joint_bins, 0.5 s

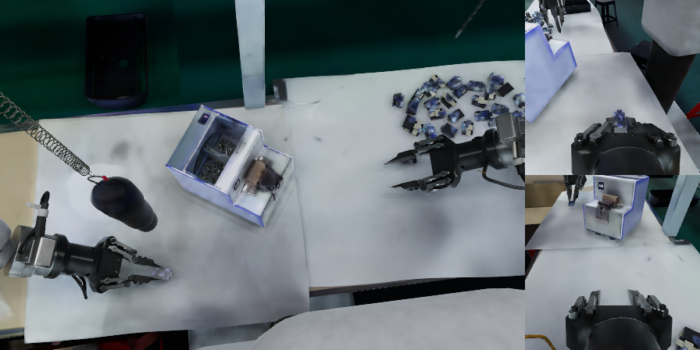R joints -119 -1 63 102 47 8 -61, 339 -249 43, 5 77 -64, 100 -7 -1, 45. L joints 145 -5 -88 -118 -37 -11 66, 211 196 37, -18 -74 -64, -97 24 0, 17. Camera 121 23 879, 28 -3 -96, -12 -99 0

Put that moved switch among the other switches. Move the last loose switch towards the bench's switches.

129 132 129 144 122 119 134 133 130 123 131 110 130 146 107 0
